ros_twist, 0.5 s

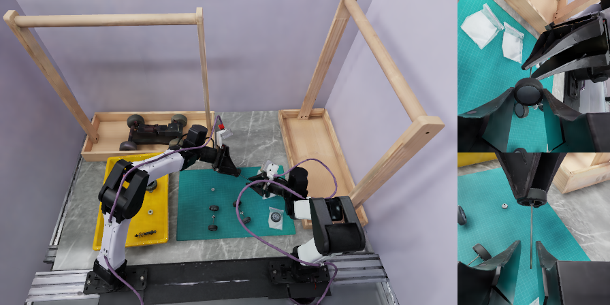R 305 -160 100, 47 87 -15, 88 -46 11, 19. L 339 -105 130, -11 -95 -30, -67 -15 73, 34. Camera -156 -49 972, 57 -3 -82, -5 -100 1

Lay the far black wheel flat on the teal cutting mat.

right_twist: {linear: {x: 0.002, y: -0.006, z: -0.003}, angular: {x: 0.00, y: 0.00, z: 0.00}}
right_gripper: {position: 0.020}
left_twist: {linear: {x: 0.000, y: 0.000, z: 0.000}, angular: {x: 0.00, y: 0.00, z: 0.00}}
left_gripper: {position: 0.020}
